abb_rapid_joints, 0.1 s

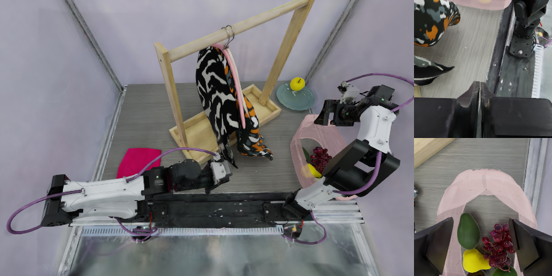R joints -38 95 87 -54 -31 -31, 341 -480 194, 63 16 -76, 7 -99 -15, 76. L joints -77 61 44 -4 -1 0, 83 -41 220, 22 -91 -36, -97 -23 0, 0. Camera -113 16 852, 50 2 -87, -1 -100 -2
T_ROB_R: MoveAbsJ [-38.3,95.2,86.6,-53.6,-30.7,-30.7], vmax, fine, tool0;
T_ROB_R: g_MoveTo 75.6;
T_ROB_L: MoveAbsJ [-76.8,60.7,43.9,-4.5,-0.6,0.3], vmax, fine, tool0;
T_ROB_L: g_MoveTo 0.0;

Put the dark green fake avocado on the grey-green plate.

T_ROB_R: MoveAbsJ [-43.4,90.9,83.3,-69.3,-34.8,-45.9], vmax, fine, tool0;
T_ROB_R: g_MoveTo 74.6;
